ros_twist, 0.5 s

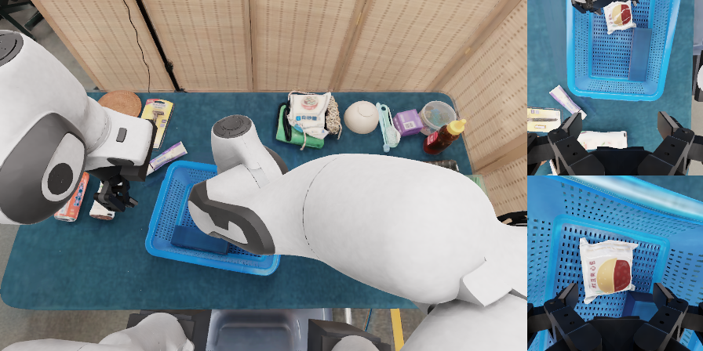R 340 68 93, -23 -3 -97, -96 -15 24, 85. L 329 262 323, 1 0 -100, -100 -3 -1, 85. Camera 163 -5 839, 36 4 -93, 11 -99 0

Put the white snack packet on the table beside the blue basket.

right_twist: {linear: {x: 0.000, y: -0.001, z: -0.005}, angular: {x: 0.00, y: 0.00, z: 0.00}}
right_gripper: {position: 0.085}
left_twist: {linear: {x: 0.000, y: 0.000, z: 0.000}, angular: {x: 0.00, y: 0.00, z: 0.00}}
left_gripper: {position: 0.085}
